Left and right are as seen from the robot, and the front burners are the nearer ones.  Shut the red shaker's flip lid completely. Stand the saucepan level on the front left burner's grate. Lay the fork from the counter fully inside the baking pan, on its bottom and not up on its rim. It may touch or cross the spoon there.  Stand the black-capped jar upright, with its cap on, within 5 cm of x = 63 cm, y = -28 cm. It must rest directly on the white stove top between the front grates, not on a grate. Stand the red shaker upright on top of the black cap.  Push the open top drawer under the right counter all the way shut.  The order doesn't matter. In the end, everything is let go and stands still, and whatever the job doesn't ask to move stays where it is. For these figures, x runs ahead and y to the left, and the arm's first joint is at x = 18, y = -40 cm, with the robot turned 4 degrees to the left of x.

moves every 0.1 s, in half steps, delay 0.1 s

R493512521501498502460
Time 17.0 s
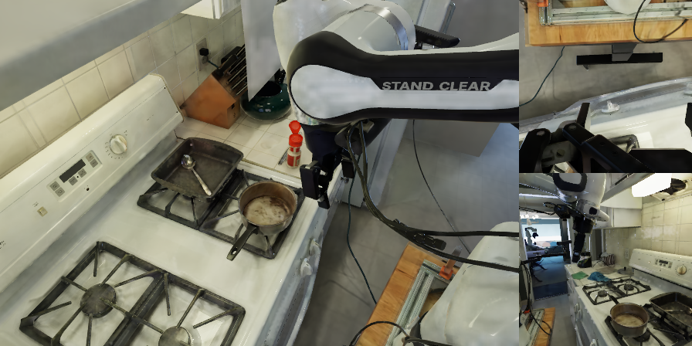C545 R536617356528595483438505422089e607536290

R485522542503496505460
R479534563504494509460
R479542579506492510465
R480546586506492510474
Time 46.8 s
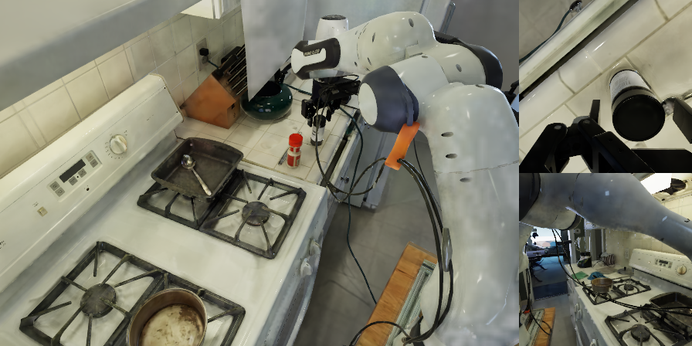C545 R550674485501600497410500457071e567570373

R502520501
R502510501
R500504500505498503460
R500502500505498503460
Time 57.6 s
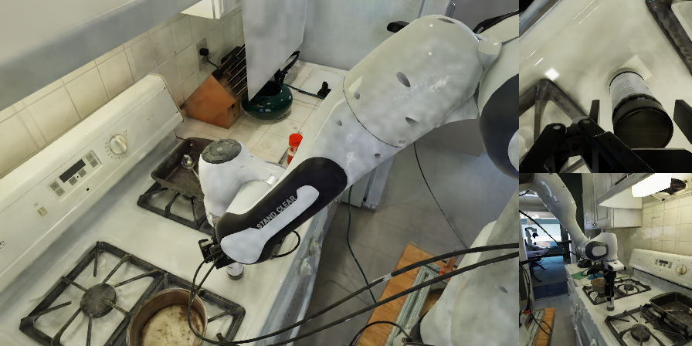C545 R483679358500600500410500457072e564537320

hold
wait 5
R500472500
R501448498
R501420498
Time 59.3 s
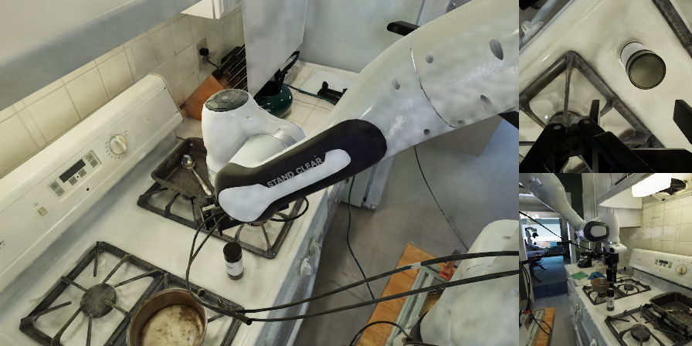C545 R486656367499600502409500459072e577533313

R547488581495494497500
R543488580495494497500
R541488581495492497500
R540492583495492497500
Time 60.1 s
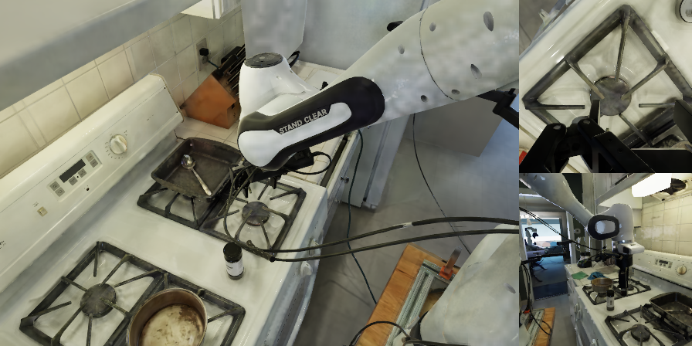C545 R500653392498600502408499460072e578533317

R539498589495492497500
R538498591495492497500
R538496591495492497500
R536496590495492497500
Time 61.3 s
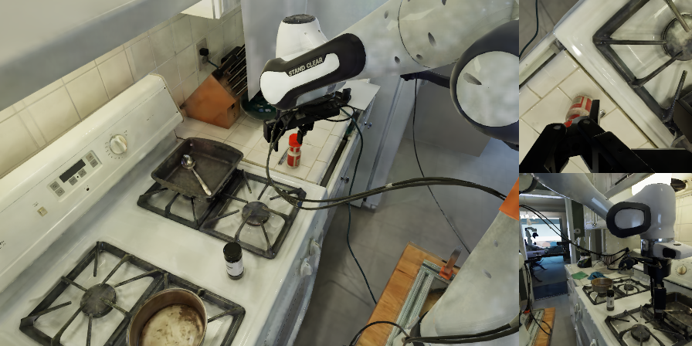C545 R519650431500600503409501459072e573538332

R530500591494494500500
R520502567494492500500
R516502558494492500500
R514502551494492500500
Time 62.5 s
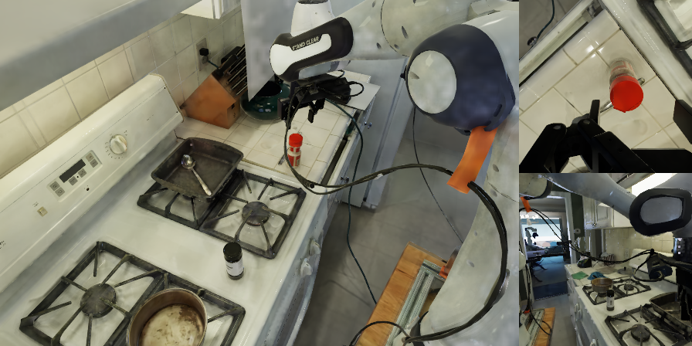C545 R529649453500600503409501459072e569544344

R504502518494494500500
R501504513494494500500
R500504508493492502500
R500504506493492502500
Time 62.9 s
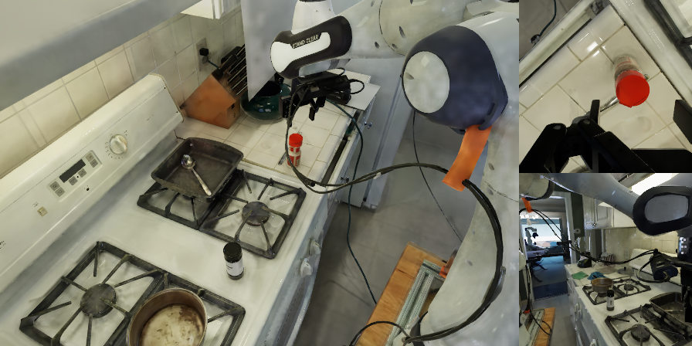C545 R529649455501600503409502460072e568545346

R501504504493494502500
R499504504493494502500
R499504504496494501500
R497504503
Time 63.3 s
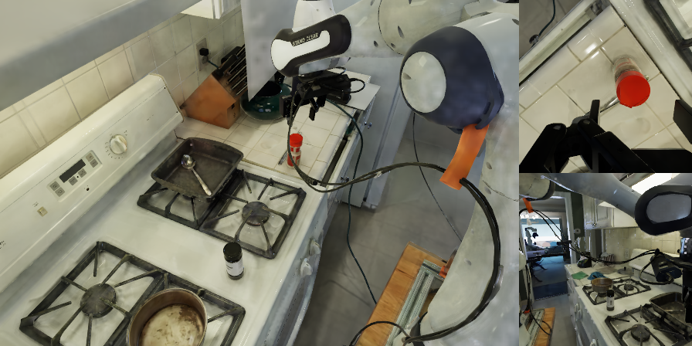C545 R530649455500600501409500458072e568545346

R496502501
R496500499
hold
hold
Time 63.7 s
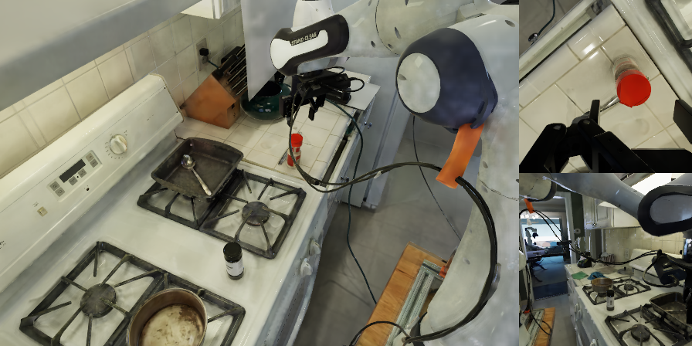C545 R530650456500600500410500456072e568546348

hold
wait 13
R496516499
R492534500
R489550501
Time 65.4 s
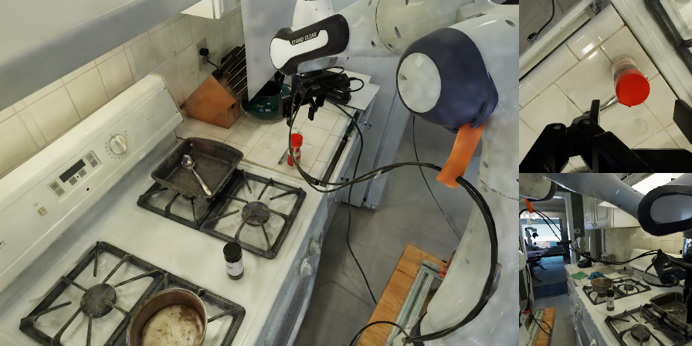C545 R529650456500600500410500456072e568546348

R488562507
R489568512
R490568514
R492566514
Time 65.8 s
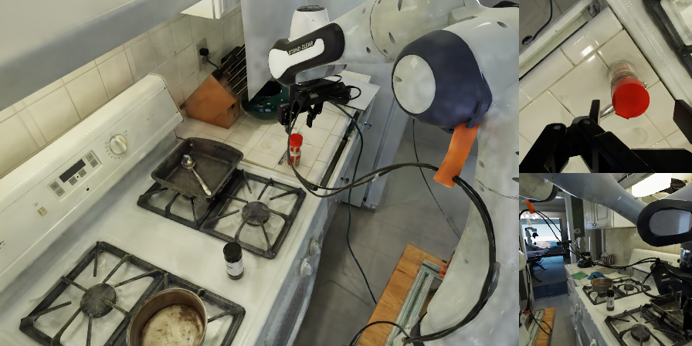C545 R528656454501600499410500456072e567547349

R492562514
R493560513
R493558513
R495558513
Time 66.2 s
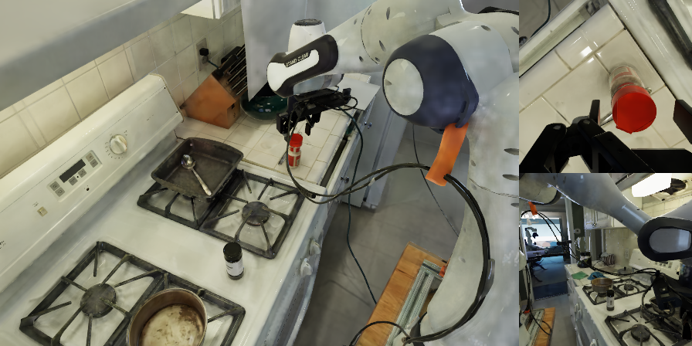C545 R528664455501600499410500456072e565549352

R495556513
R495544513
R495530513
R495520513
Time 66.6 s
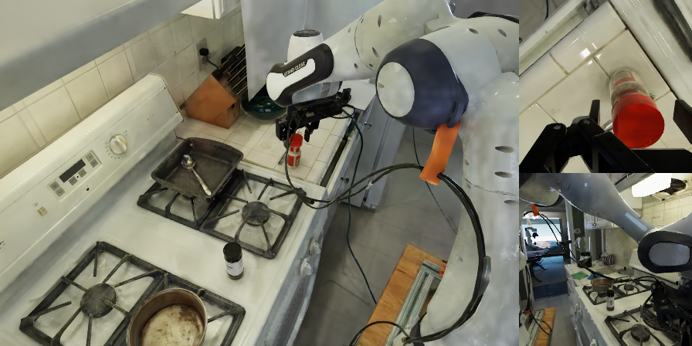C545 R528670455501600499410500456072e564551353

R495514513
R497512510501502502460
R498508508500502500460
R498506506500500500460
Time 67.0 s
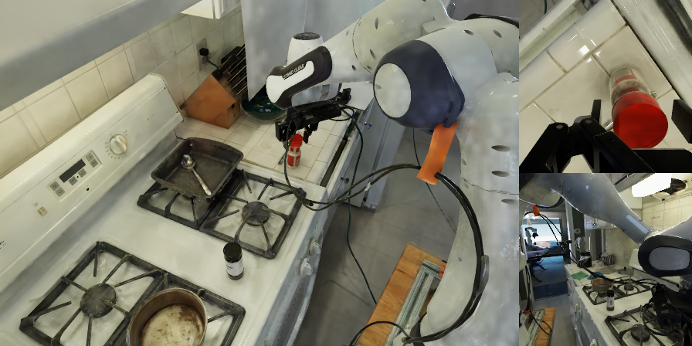C545 R528672455500600500410500457065e563552354

R498502506500500500460
R497498503500500500460
R497498503500500500460
R499498504500500500460
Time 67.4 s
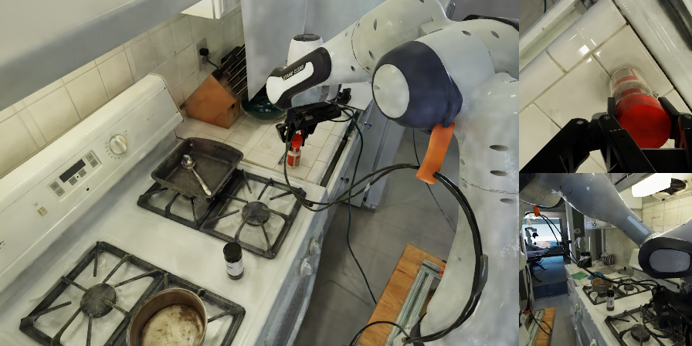C545 R528672456500600500410500457044e563552355

R499498502500500500460
hold
hold
hold
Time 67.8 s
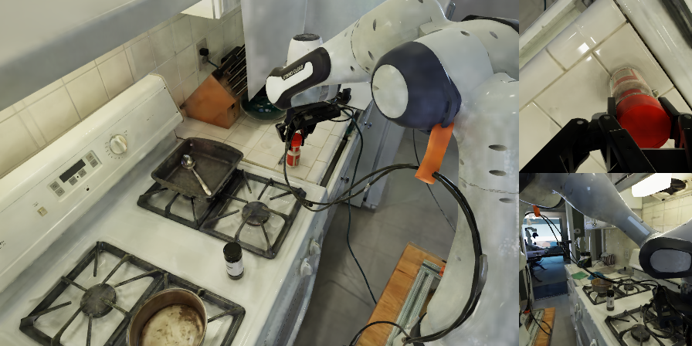C545 R527672456500600500410500457044e563552355

hold
R501474498
R501450498
R500424492
R501404482
R496400462
R492404444
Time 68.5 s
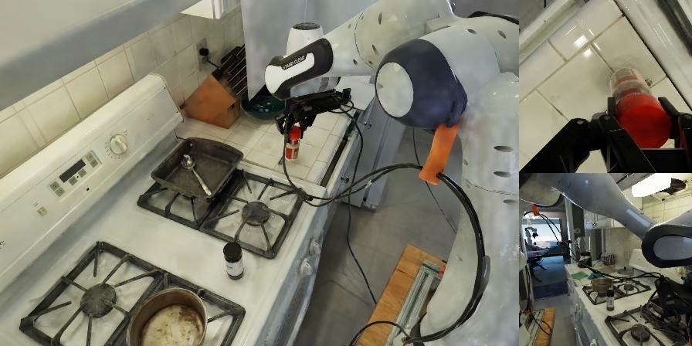C545 R526664457499600500410499457044e564551353

R483424421
R479444406
R478462393500502494490
R480470387500504494490
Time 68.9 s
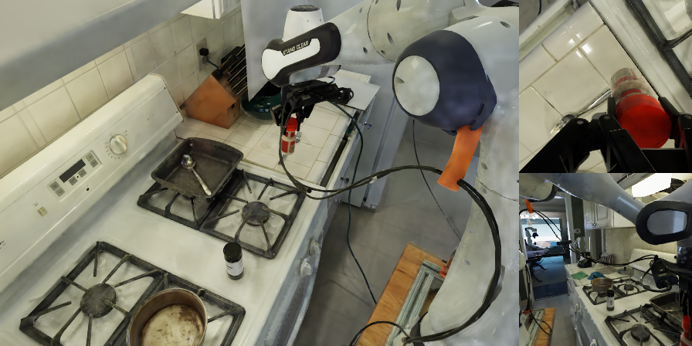C545 R521654451497600500410498456044e566546346

R482474386500504494490
R484472388502504494490
R486472389502504494490
R485472391503504497490
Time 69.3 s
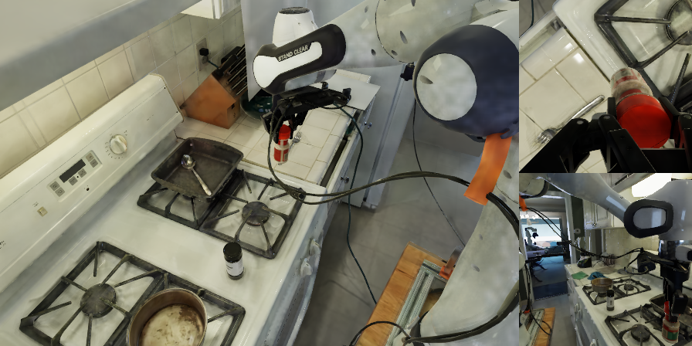C545 R514650436498600499410498456044e569541338

R485472393503504497490
R487472393503504497490
R486472395503504497490
R486474395503504495490
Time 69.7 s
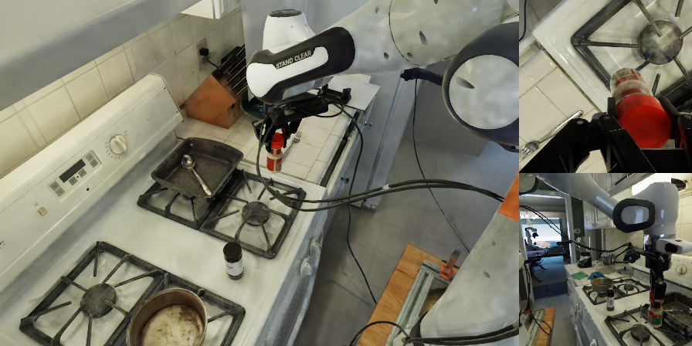C545 R509648424498600498410497456044e571538331

R486474397503504495490
R486474397503504495490
R488474396503504495490
R490476396503504495490
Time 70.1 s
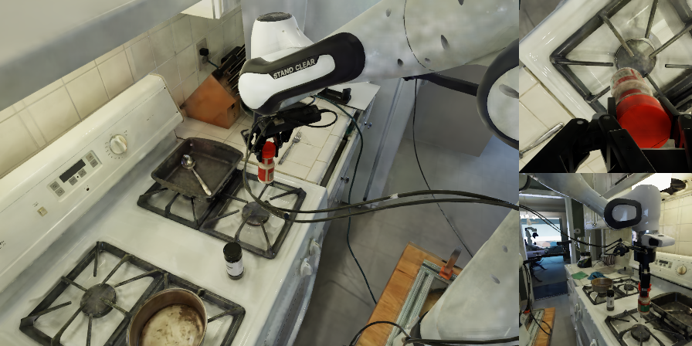C545 R502644410498600498411498455044e575535324

R490476396503504495490
R491478399503504497490
R491482399503504497490
R491484400503504495490
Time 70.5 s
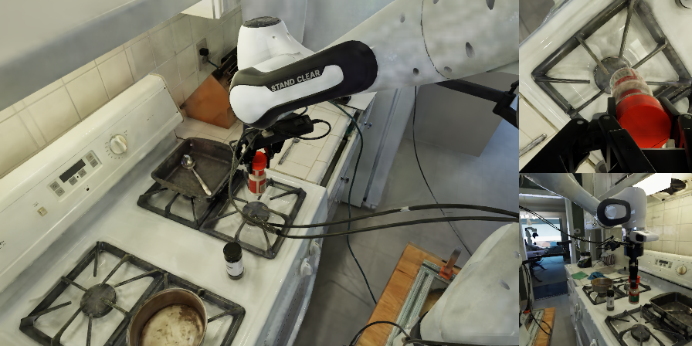C545 R497642398498600498411498455044e577534319

R489488398503506495490
R489488400503506497490
R489492400503504497490
R490494402503504497490
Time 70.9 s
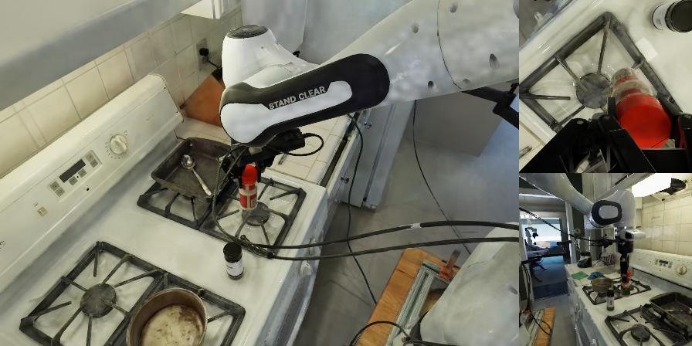C545 R492641385499600498411498455044e580533314

R488494402503506497490
R486496401502506499490
R487496406502506499490
R492496413502506499490
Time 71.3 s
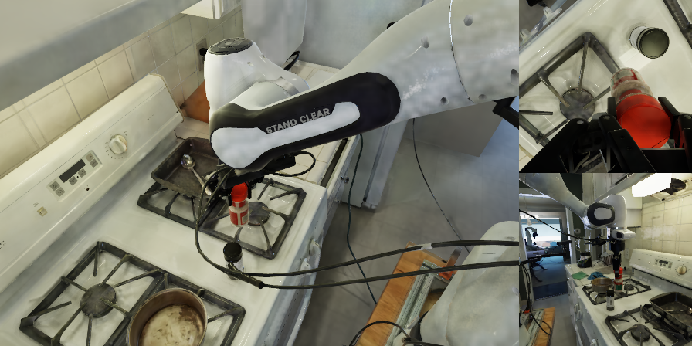C545 R487641372500600499411499455044e581533310

R496496429502506499490
R501502442500506500490
R504508453500506500490
R508512461500506500490
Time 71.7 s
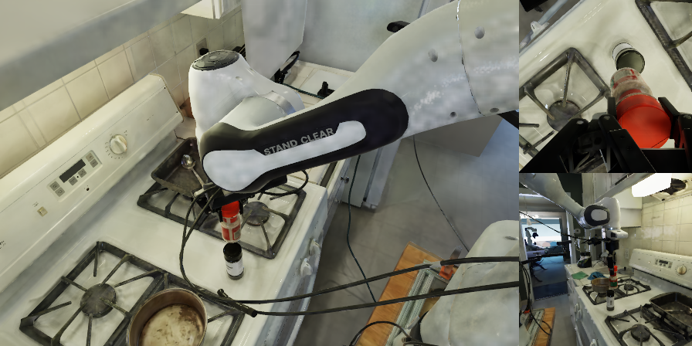C545 R483641362500600499411500455044e582532308

R509512467502506501490
R507508473502506501490
R507510481504506501490
R508514486504506501490
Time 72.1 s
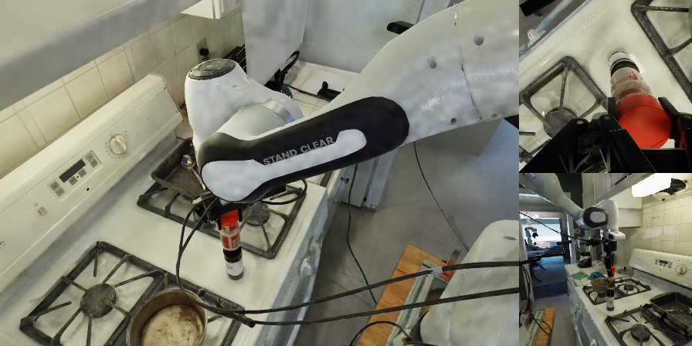C545 R483643359501600498411500455044e581532308

R507518487503506503490
R509522490504506501490
R507518489
R506512491
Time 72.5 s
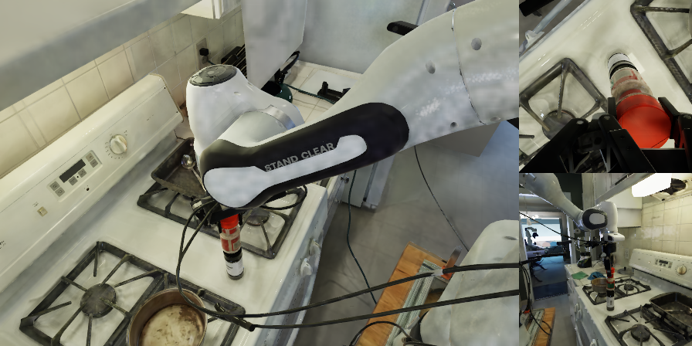C545 R483645358500600499411500455044e581532308

R504508493
R506506493
R506506493
R506506493
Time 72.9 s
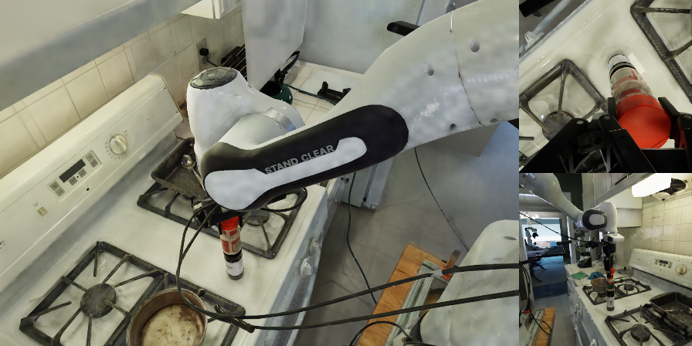C545 R483645358500600499410500456044e581532308

R505504495
R505502497
R506498502
R505496503
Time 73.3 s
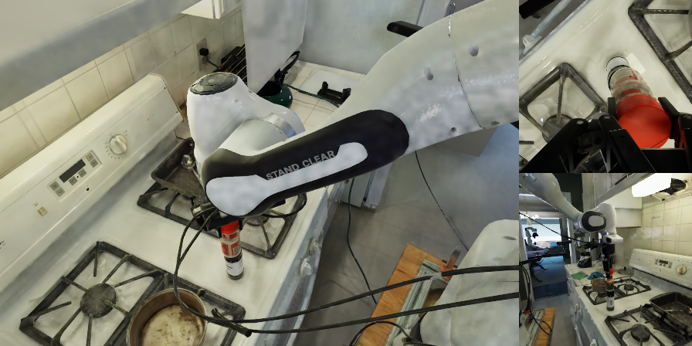C545 R483646357500600499410500457044e581532308

R505494503
R505494503
R504496501
R504498501
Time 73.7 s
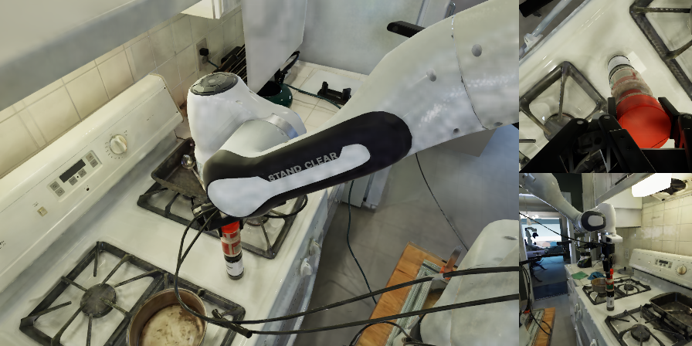C545 R483646357500600500410500457044e582532307

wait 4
R498504501
R497508503
R497510503
R495514505
R492516506
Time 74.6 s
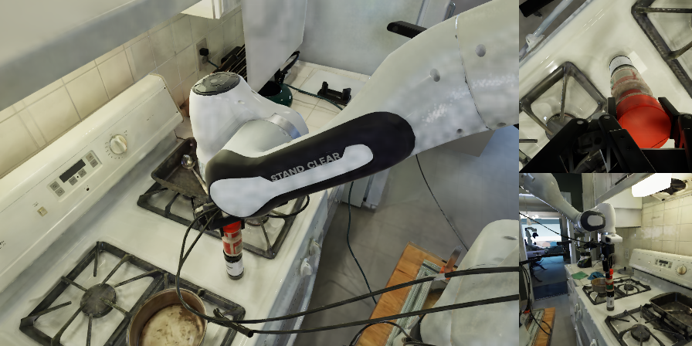C545 R484646357500600501409501458044e582532307

R492516506
R492516506
R490514506
R490512506498498499528
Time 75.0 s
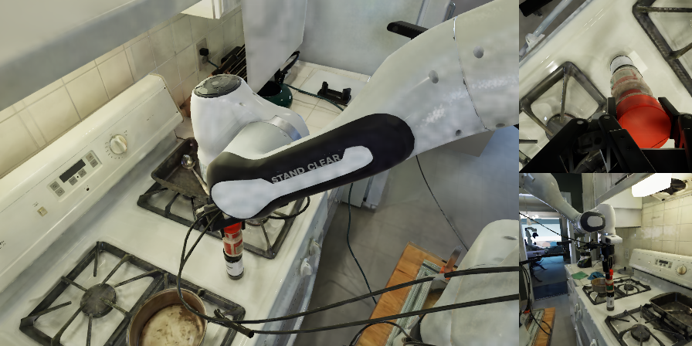C545 R484647357500600501409500458044e582532307

R490510506498498499528
R490510506498498501528
R491508504498498499521
R493508502498498499513
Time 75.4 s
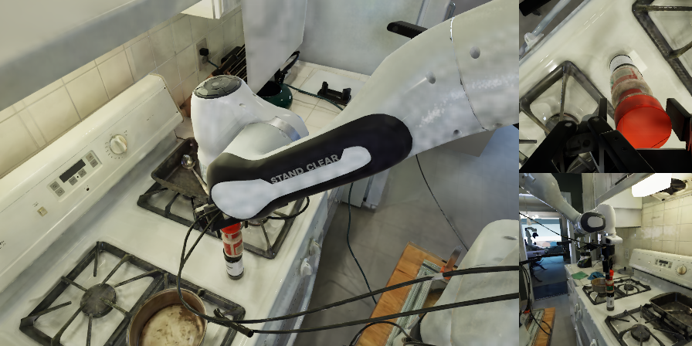C545 R484648358500600501409500458063e582532308

R493504502
R496502501
hold
hold
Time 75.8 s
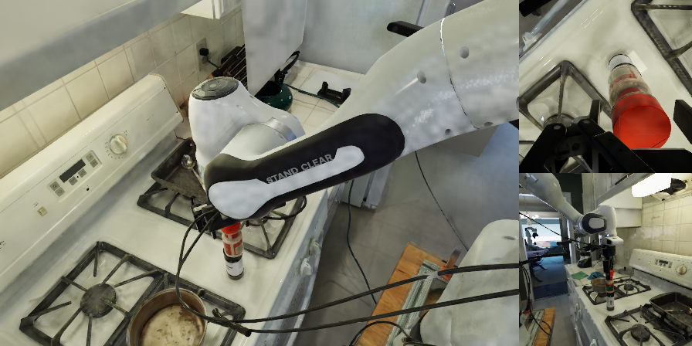C545 R483649358500600500410500457072e580533309

hold
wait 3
R502474501
R502450501
R504424499
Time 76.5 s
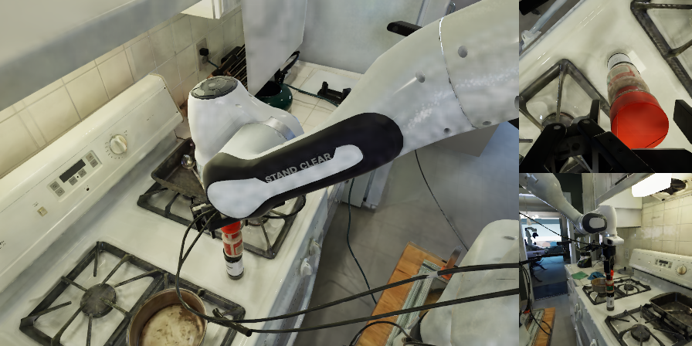C545 R482648358500600500410500457072e581533309

R509404498
R519414515498486499500
R526430534498472499500
R534460552498460499500
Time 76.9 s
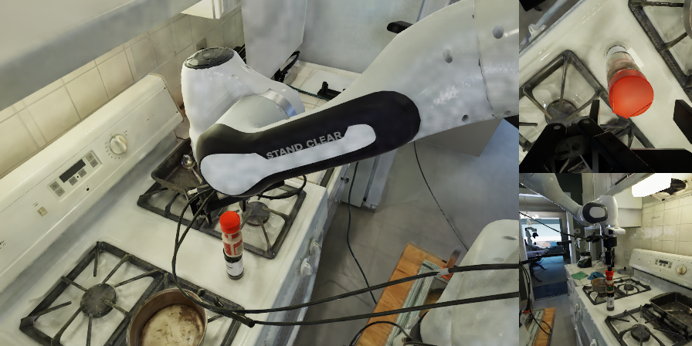C545 R482636360499600501412500453072e583532307

R537484565499454498500
R538498570499450498500
R537504574499448496500
R532506576499446496500
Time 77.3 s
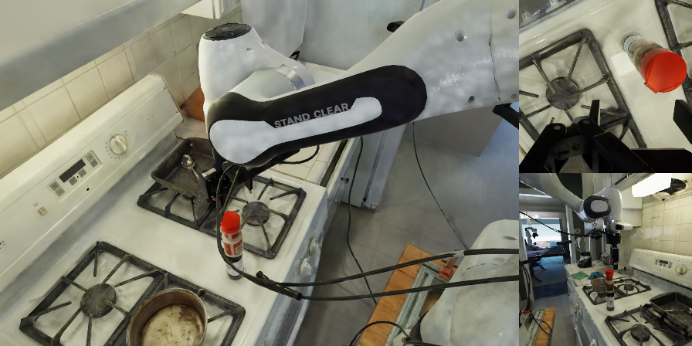C545 R487633372498600500427499431072e585532308

R529508578501446496500
R528512582501446496500
R529514586501446496500
R528516590501448496500
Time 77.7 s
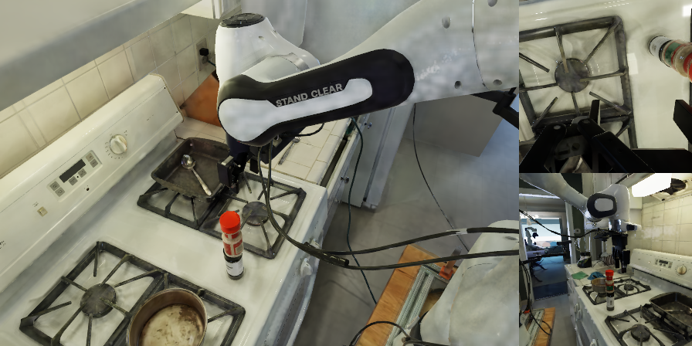C545 R491634382498600499446499416072e583532311

R526518591503448497500
R523522593502450499500
R523524593502452499500
R523528595502454499500
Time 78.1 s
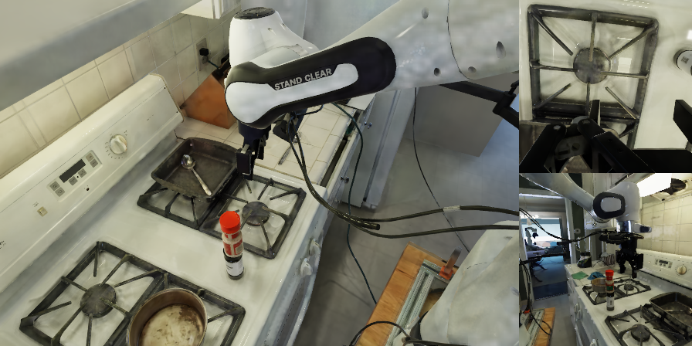C545 R496637396499600499473499404072e580533317

R521528594502456499500
R521530594502458499500
R519530594502458499500
R519530594502458501500
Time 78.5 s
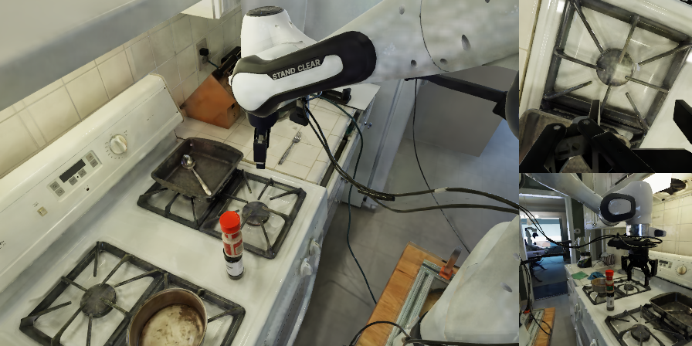C545 R501640407500600499493499400072e576534322

R517528593502458501500
R517528593499460502500
R516528591499460502500
R515528593499460502500
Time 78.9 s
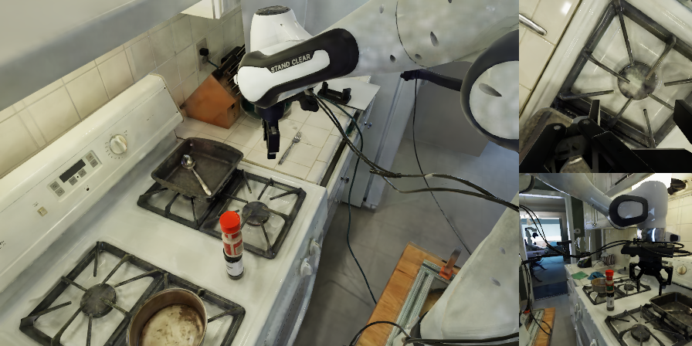C545 R505644420501600500515500401072e572537329

R513530592499460502500
R513530592499460502500
R513530594499460502500
R513530594499458504500
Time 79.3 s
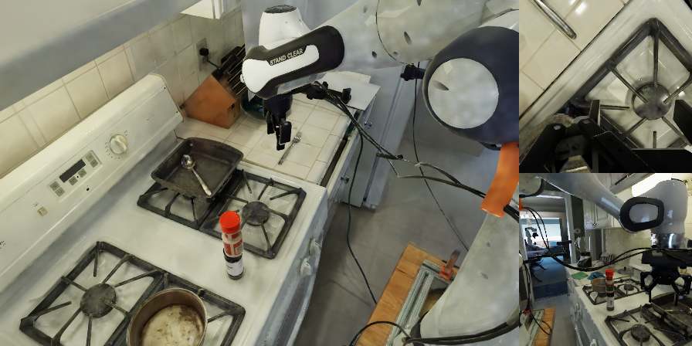C545 R510648433501600500535499406072e567540336

R513530594499458504500
R515530595499460504500
R513530592499460502500
R513530592499460502500
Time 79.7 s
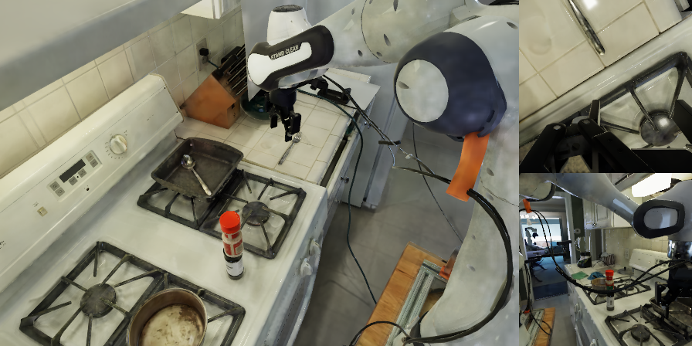C545 R514652447501600500555500416072e564545344

R512530590498460501500
R510528589497460503500
R509528585495460503500
R500520562495470503500
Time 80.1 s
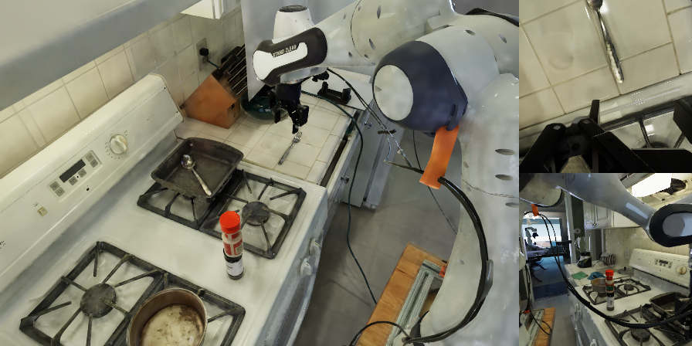C545 R519657460501600502571500430072e562551353

R498518553495474503500
R494516546495478505500
R495512544495480505500
R496512540497482505500
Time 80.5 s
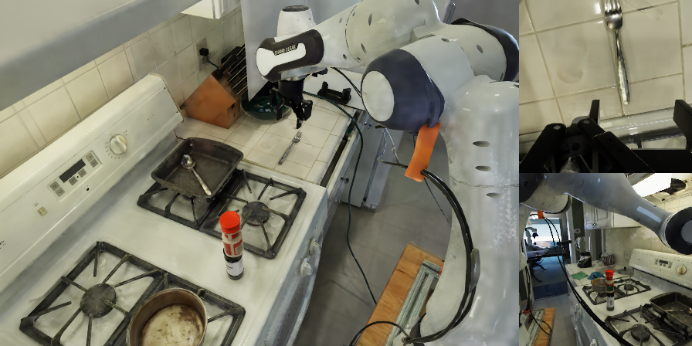C545 R521660468502600501580499441072e561557360

R495510534497484505500
R493510525497488505500
R491506520495490503500
R489506518495492503500
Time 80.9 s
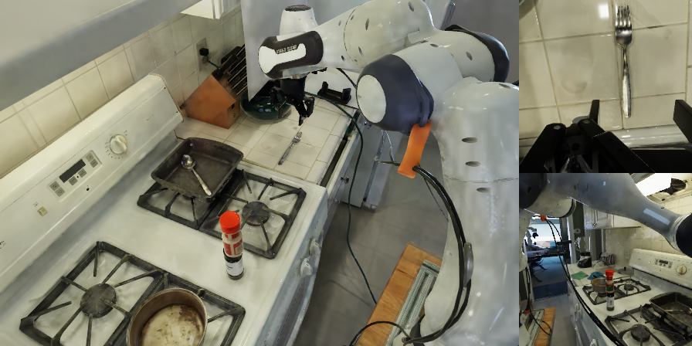C545 R523661474501600502585500448072e561561364

R489506518495492503500
R492506516497492505500
R493506513497494505500
R492504508497496505500
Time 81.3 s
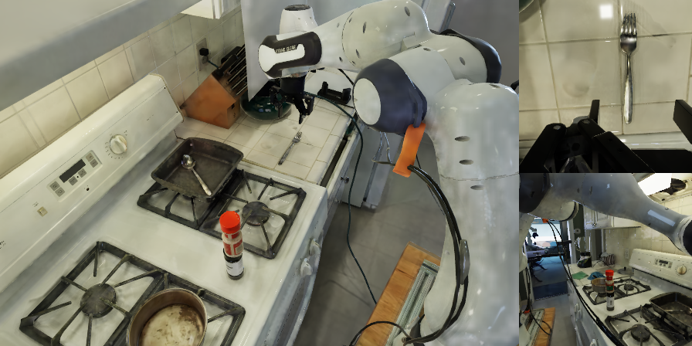C545 R523662476502600501587499451072e561563366

R491500504
R488500499
R486500496
R487500495
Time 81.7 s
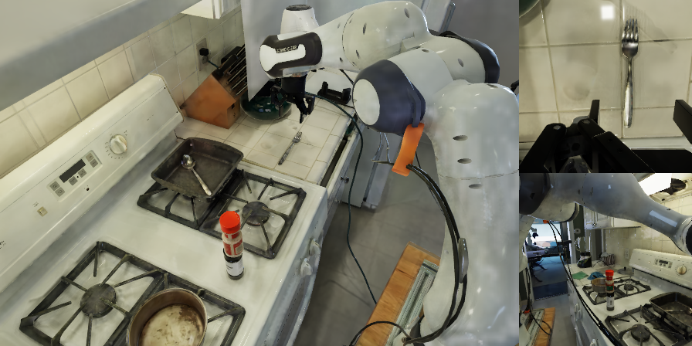C545 R524662477501600502588500453072e562564367

R489500495
R490500497
R494500498
hold
